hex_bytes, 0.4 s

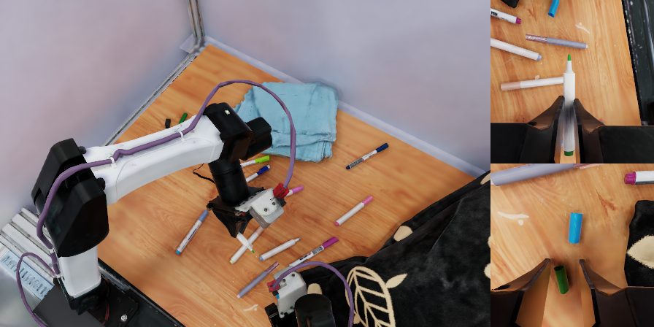R 82 753 -8, -30 82 49, 89 5 46, 30. L -19 643 152, 29 67 -69, -70 -34 -63, 12. Camera 772, -1 90 43, 100 1 0

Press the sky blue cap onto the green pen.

89981680D7E38987EAA7D800800800800800800FFF
